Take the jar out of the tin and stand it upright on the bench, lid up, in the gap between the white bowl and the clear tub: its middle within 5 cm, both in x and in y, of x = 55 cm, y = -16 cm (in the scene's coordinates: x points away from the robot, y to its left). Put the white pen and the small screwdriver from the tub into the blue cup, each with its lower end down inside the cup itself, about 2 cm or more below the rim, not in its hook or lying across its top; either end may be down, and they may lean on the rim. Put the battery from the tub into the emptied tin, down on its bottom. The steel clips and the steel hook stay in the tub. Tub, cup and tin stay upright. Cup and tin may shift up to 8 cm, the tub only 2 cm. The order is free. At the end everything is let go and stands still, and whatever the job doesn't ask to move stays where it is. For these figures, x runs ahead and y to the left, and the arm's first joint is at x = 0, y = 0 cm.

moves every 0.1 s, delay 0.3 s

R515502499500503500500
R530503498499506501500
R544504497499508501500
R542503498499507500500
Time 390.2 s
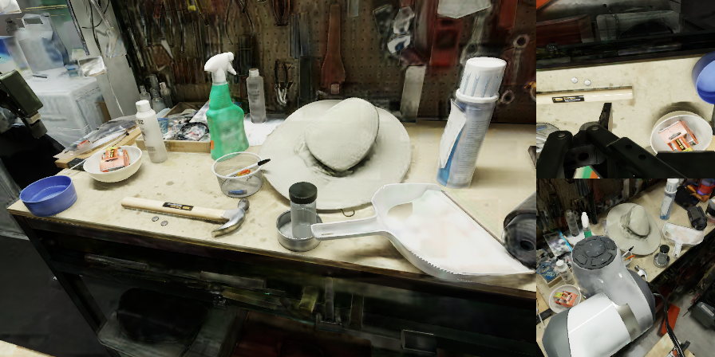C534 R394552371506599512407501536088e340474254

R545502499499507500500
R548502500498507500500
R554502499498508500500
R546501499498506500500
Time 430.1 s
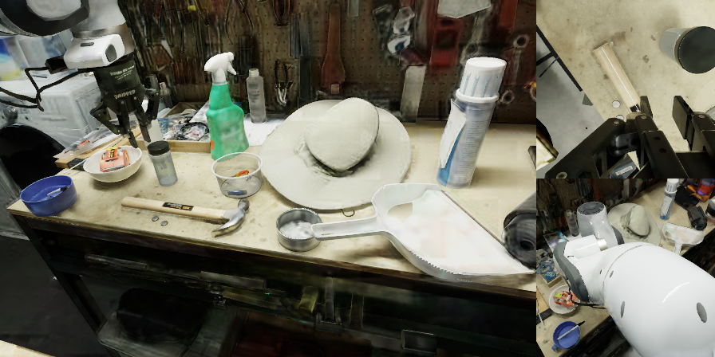C534 R430572399500600503572498569027e364462307

R540503503497501501500
R541505503497502501500
R543506504497502502500
R549506504497502502500
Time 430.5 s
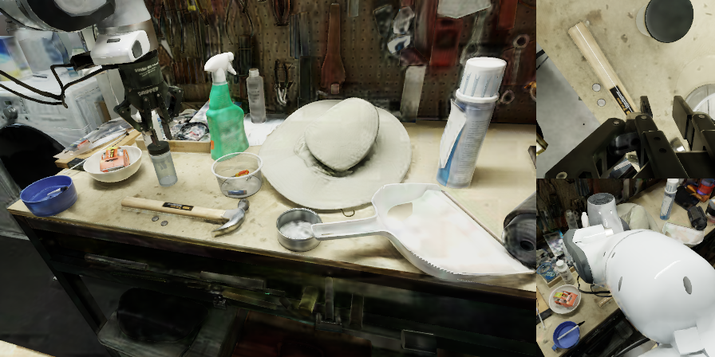C534 R442572399501600503574497567027e368464312

R540505503497501501500
R541510503497502501500
R542513503497503501500
R548516503497503501500
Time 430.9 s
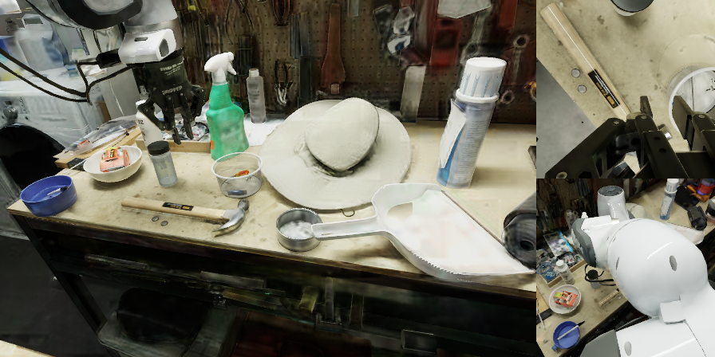C534 R453572400500600503577498564027e373466317

R539514502497502501500
R536522503497502501500
R533529503497501501500
R535535503497501501500
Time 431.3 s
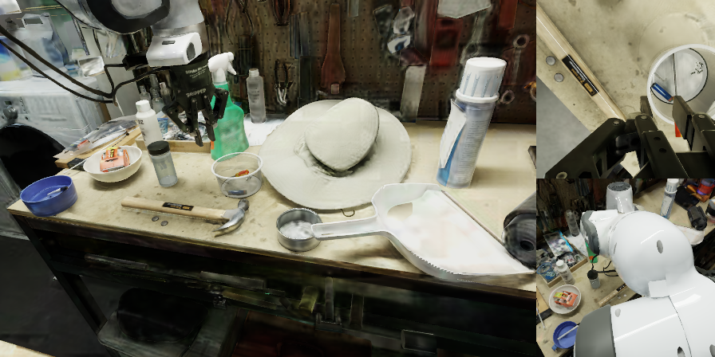C534 R464575399501600503579498561027e378469323

R529540503
R523540504
R516537505
R512531505
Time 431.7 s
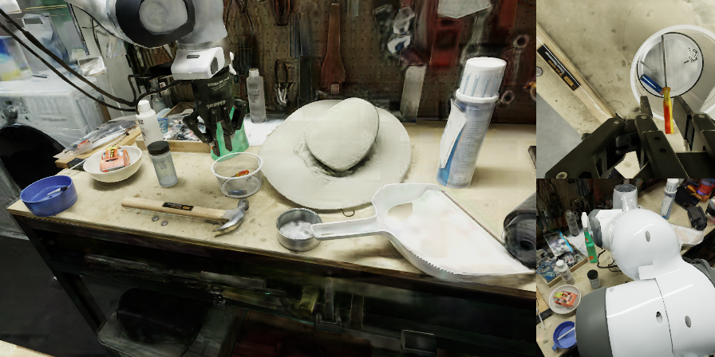C534 R471583399499600501581500558027e383473329

R511523505
R510518504
R509515504
R508514504
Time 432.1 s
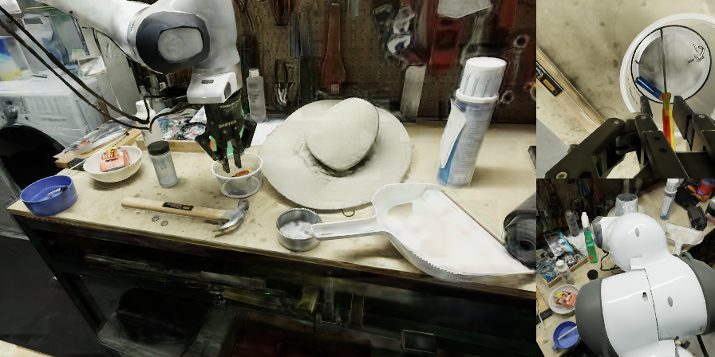C534 R473593399498600500582501558027e386477333

R508514503
R507515503
R507515503
R507514503
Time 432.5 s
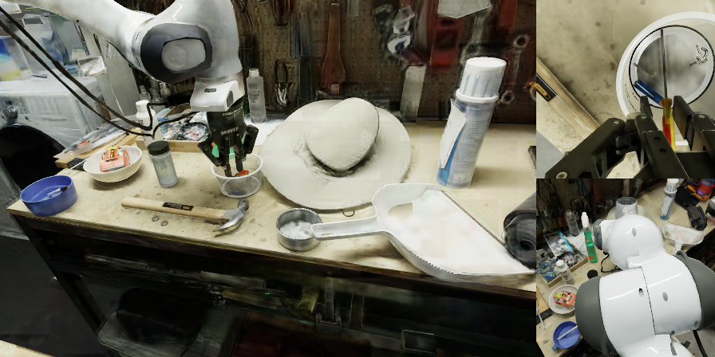C534 R473596399499600501582501558027e387478335

R506511503
R506508502
R506506503
R506505503
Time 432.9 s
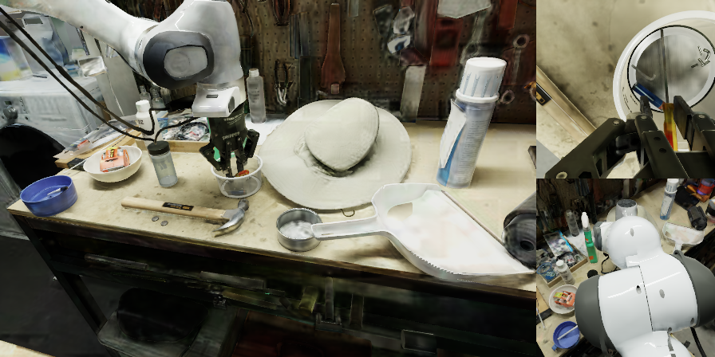C534 R473599399499600500582501558027e388479336

R506505503
R506505503
R505505502
R505504502
R504502501
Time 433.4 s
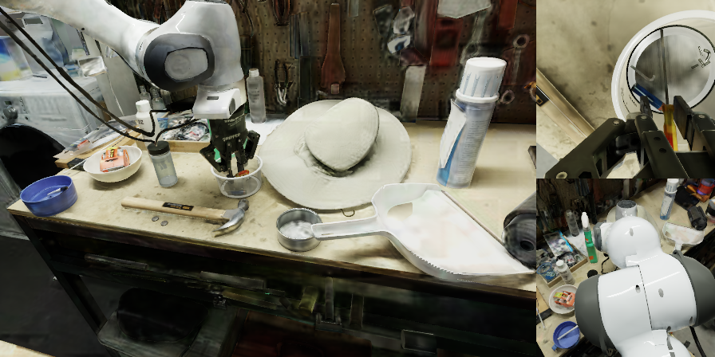C534 R474599400499600500581500559027e388479336

R503500501
hold
hold
hold
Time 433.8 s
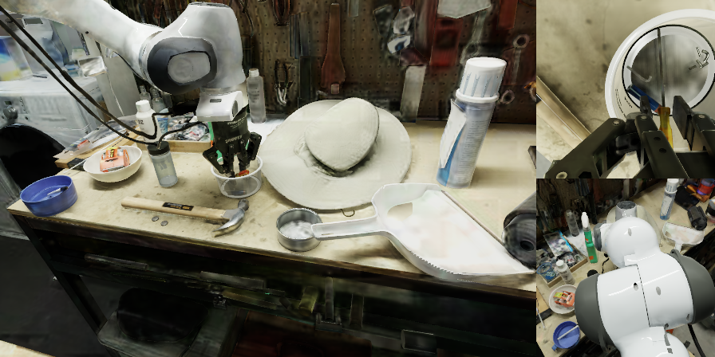C534 R475600400500600500580500559027e389480337

R499500498
R499500498
R498500498
R498500499
R498500499
R498500499
R498500499
R498500499
R498500499
R498500499
R498500499
R498500499
R498499499500500500474
R498499499500500500474
R499499500500500500476
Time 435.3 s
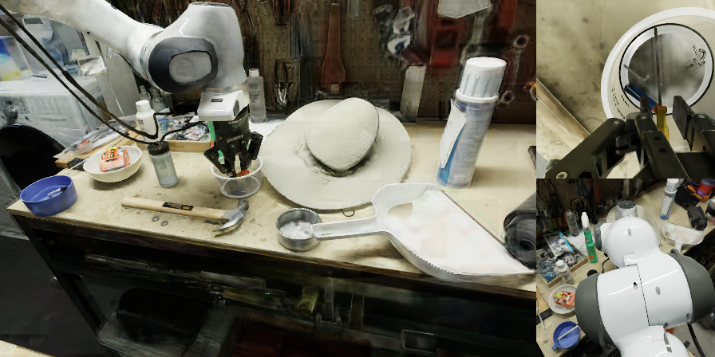C534 R475600400500600500581500559027e389480337

R499499500500500500486
R499499500500500500490
R499499500500500500490
R499499500500500500490
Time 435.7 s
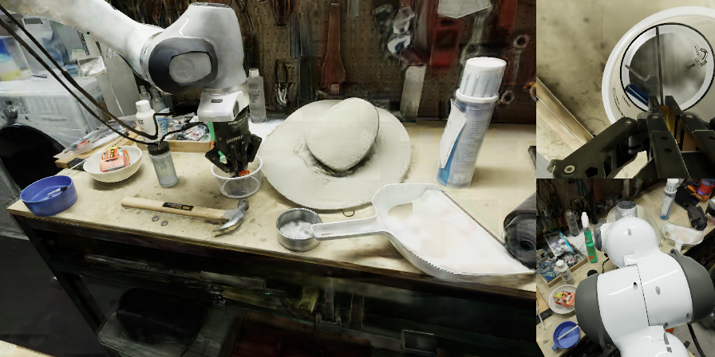C534 R475600400500600500581500559011e389480337

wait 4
R499489500
R499479500
R499456499
R500437499
R501424499
R503418498
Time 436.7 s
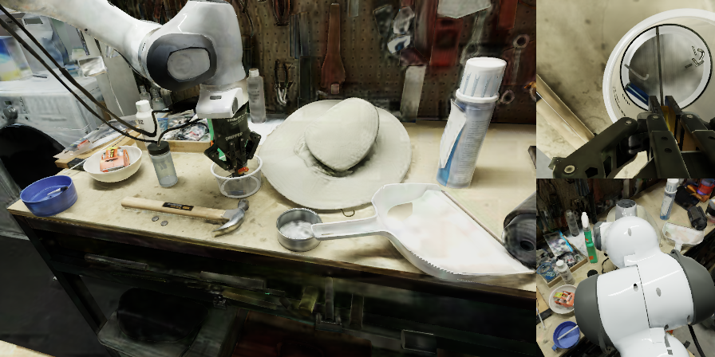C534 R474596400499600501580500559011e387478335

R503442497
R504468497497502498490
R505491498496502498490
R506503499496502499490
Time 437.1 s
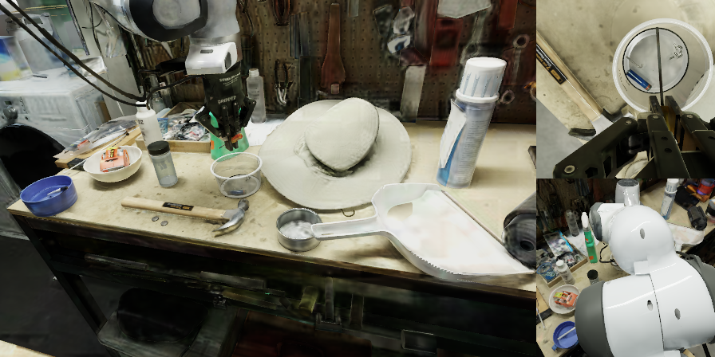C534 R474573401498600503580499560011e383474330

R507505499496502499490
R508505499496502498490
R508503500497501498490
R507501502
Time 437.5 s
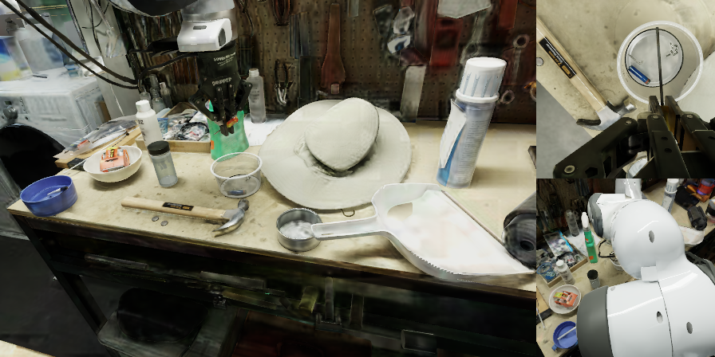C534 R473571400498600503580500560011e382472328

R505500503
R502499502
hold
hold
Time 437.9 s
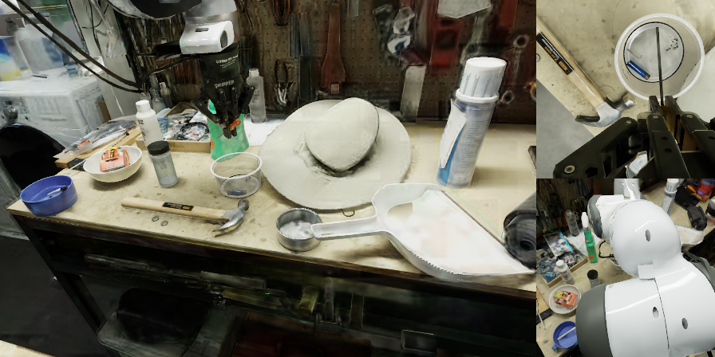C534 R475572400500600500581500559011e383473329

hold
hold
hold
R484497498
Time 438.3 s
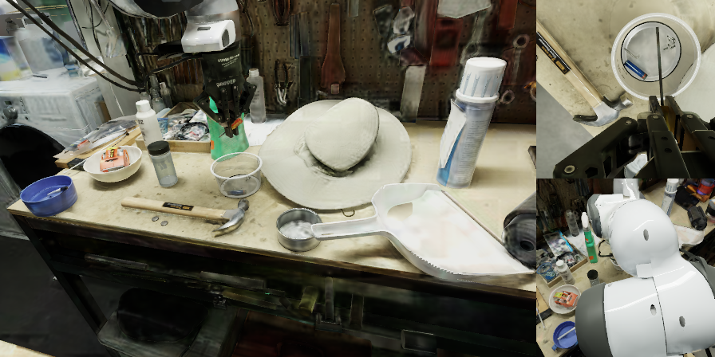C534 R475571400500600500581500559011e382473329

R470495497501499501490
R455493496
R460492495
R455492493502498500490
R452492491502498500490
R447494491503498500490
R458495493503499500490
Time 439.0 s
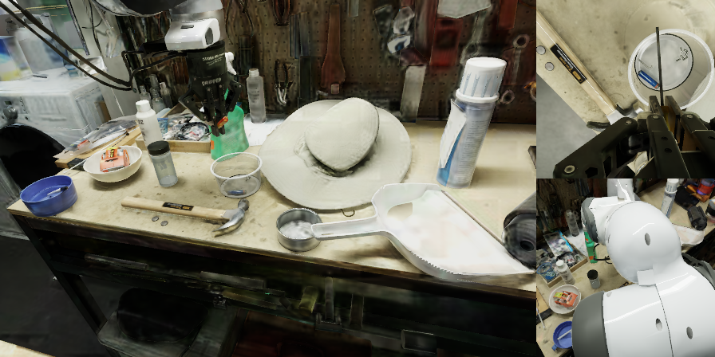C534 R466570401499600499580501560011e378470326

R457496493504498500490
R456498493504498499490
R450499493504498499490
R460499495504499498490
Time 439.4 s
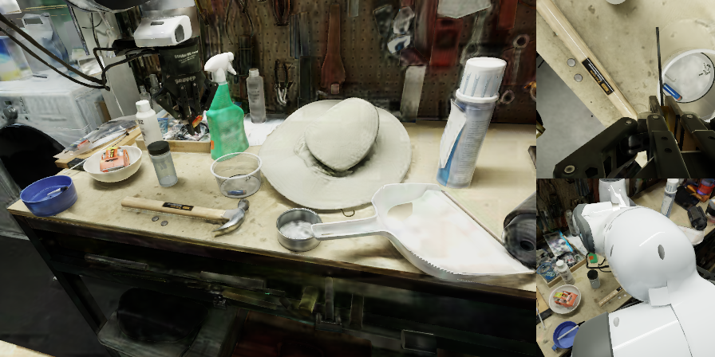C534 R454568399497600498579503561011e373466319

R458500495504499498490
R456501494504498498490
R451502494504498499490
R461502495504498499490
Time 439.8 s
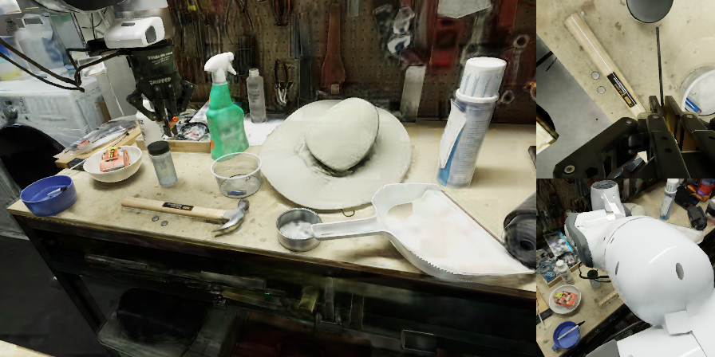C534 R442568398497600498578503562011e369464313

R460502495505499499490
R458504494505499499490
R452505493504498498490
R462504494504498498490
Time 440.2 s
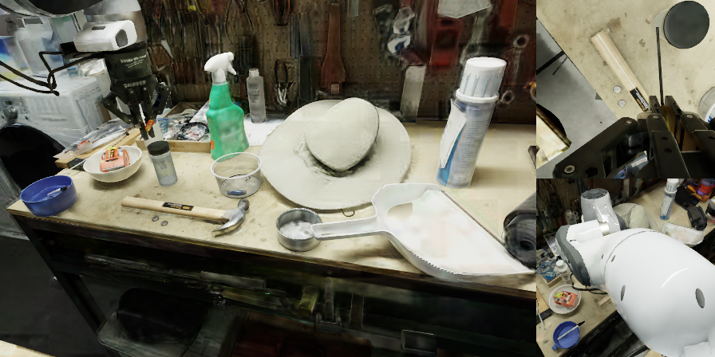C534 R430568398496600499577504564011e365462307

R461505494504498498490
R459506494505499499490
R453508494505499499490
R463507495505499499490
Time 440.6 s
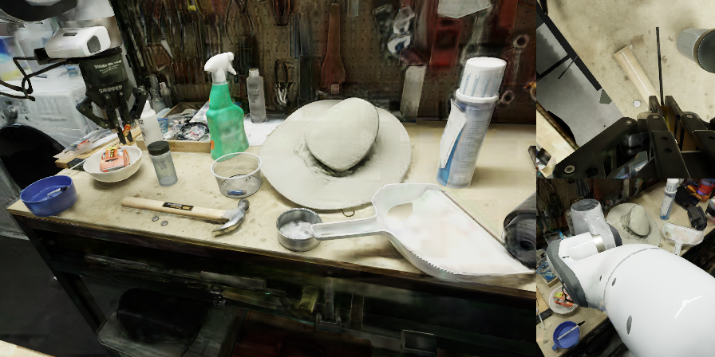C534 R419569397496600499576504565011e361461302

R461507495505499499490
R459508494505499499490
R453510494505498499490
R462507496505499500490
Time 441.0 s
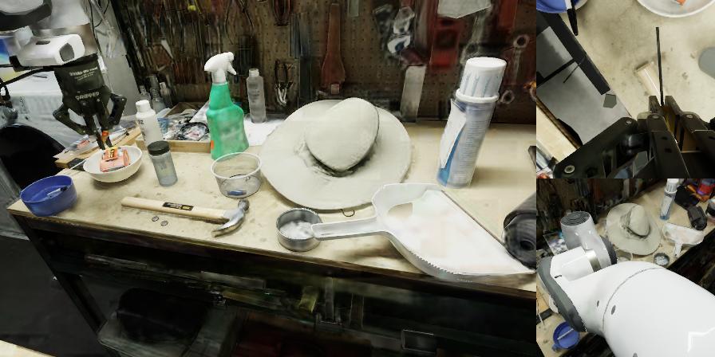C534 R408571395496600499575503566011e358461297

R461507495505499500490
R459508495505499500490
R452510495505499501490
R461508496505500501490
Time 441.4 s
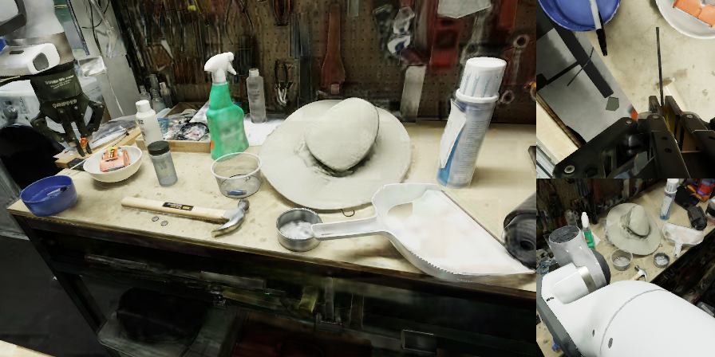C534 R397574394497600499574503568011e356461292

R460509496505500501490
R459510496506500501490
R453512496506499502490
R462509497505500501490
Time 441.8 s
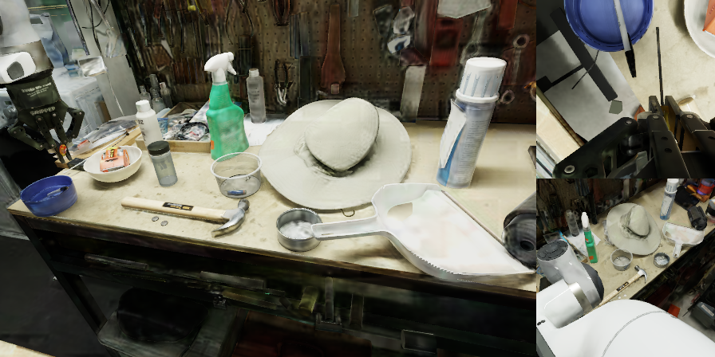C534 R386576393497600499572503569011e354461289

R468518498505500501490
R473528500505501501490
R473536501505501502490
R479530501504501502490
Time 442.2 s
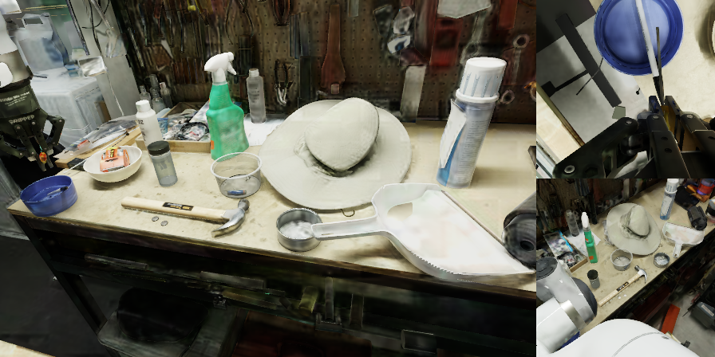C534 R375579392497600500571502570011e353462288

R485530503503501501490
R490527505503501501490
R492527506503501501490
R493526505503501501490
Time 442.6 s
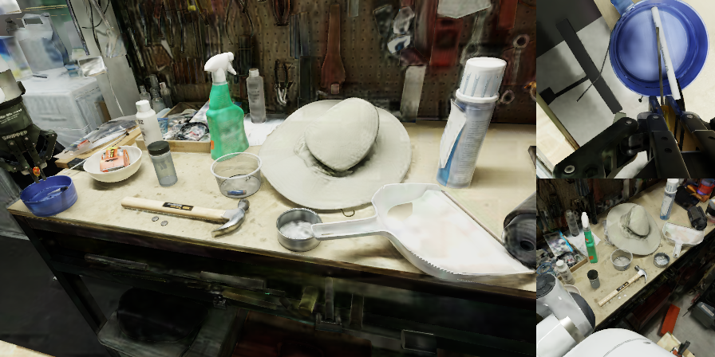C534 R369588392497600501571501570011e353461290

R494520504503501501490
R494517503503501501490
R495514503503501501490
R495513502503501501490
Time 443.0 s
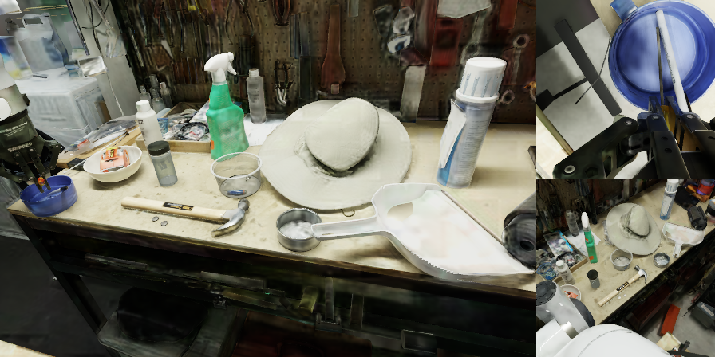C534 R368594393497600501571501571011e354461295

R495513502503501501490
R496513502503501501490
R496514501503502501490
R496511501503502501490
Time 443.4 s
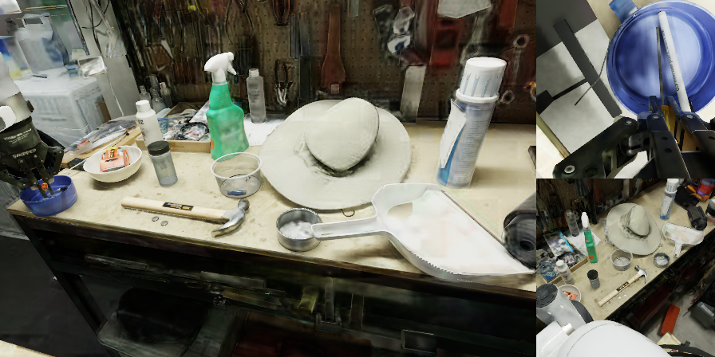C534 R368597393497600501571501571011e355461299

R496508501503501501490
R496505501504501501490
R496503501504501501490
R496502501504501501490
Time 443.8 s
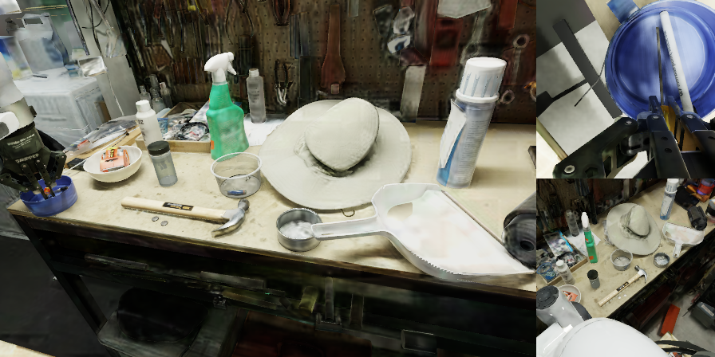C534 R368600393497600501571502571011e355461301

R496502500503501501490
R497502499
R498501499
hold
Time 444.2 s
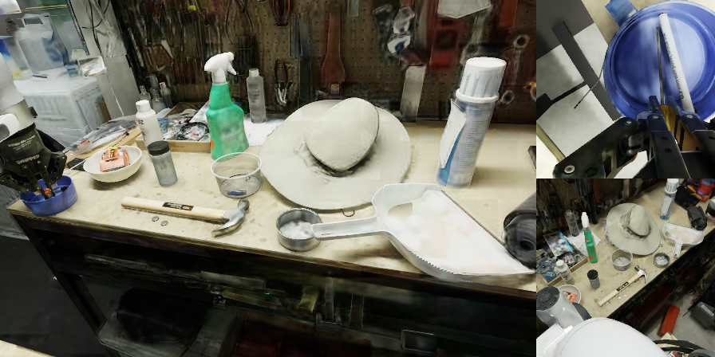C534 R368600394496600503572501570011e355461302

hold
R501498500
R501498500
R501498500
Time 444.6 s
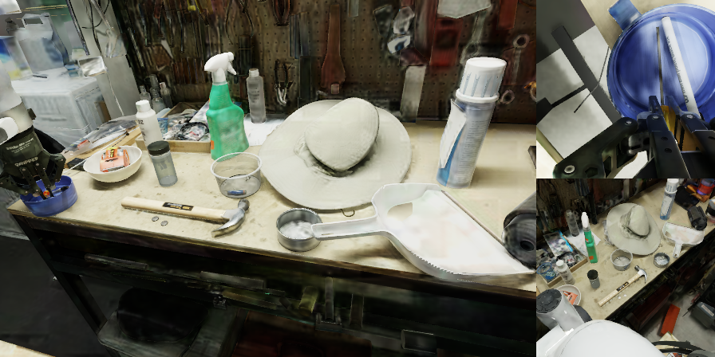C534 R367601394496600504572500569011e355461302

R501498500
hold
hold
hold
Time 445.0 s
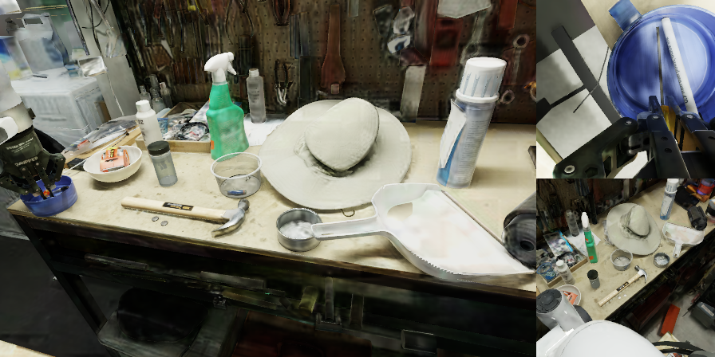C534 R367601394496600504572500570011e355461302

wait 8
R500500499500500500514
R500500499500500500510
R500500499500500500510
hold
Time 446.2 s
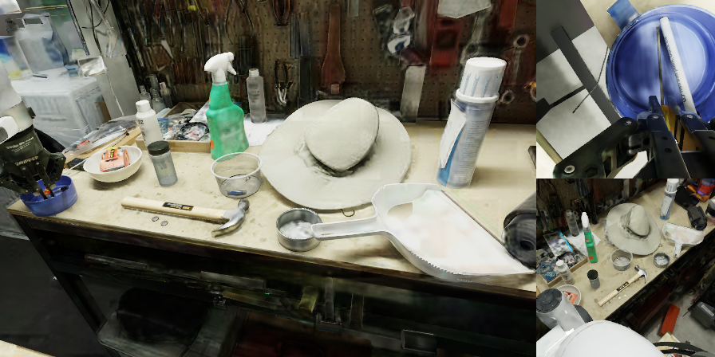C534 R367601394496600504572500570011e355461301

hold
hold
hold
hold
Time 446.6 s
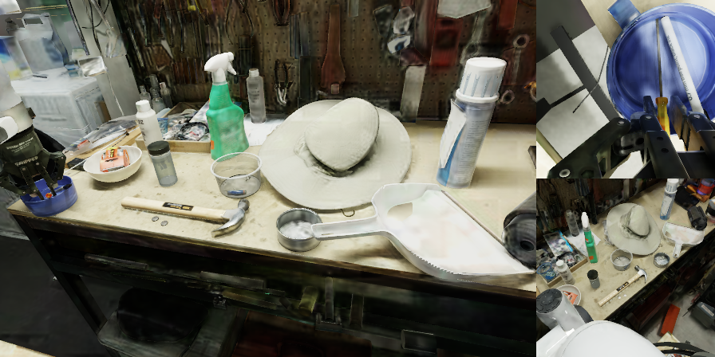C534 R367601394496600504572500570021e355461301

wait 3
R499485501
R498471502
R499451502499497501500
R500436503497493501500
R517434503496489501500
R534437504495486502500
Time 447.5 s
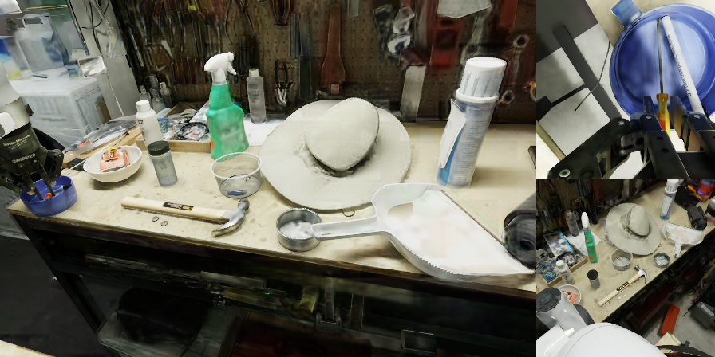C534 R367596393496600503571501570021e354461296

R548458504495488501500
R555478505495490501500
R556493506494491500500
R543502507494493499500
